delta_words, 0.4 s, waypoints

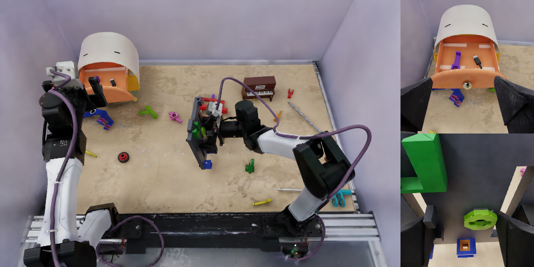R 5 840 455, -95 29 12, 16 13 98, 76. L -345 631 506, -12 14 98, 99 -1 13, 86. Camera 966, 0 87 49, 100 0 0

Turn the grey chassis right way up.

R right 6 down 4 near 11 tipaway 1 tipright 22 close 42 L close 1
